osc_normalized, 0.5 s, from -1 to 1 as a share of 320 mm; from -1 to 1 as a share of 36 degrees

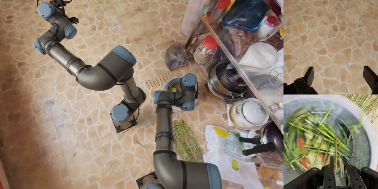R 414 218 290, 1 0 -100, -89 -45 -1, 16. L -77 930 490, 17 47 -87, 94 -33 0, 87. Camera 43 9 1406, 12 28 -95, 91 -41 0

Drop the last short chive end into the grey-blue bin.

[-0.259, -0.387, 0.100, -0.001, 0.001, 0.050, 0.64, 0.000, 0.000, 0.000, 0.000, 0.000, 0.000, -0.99]
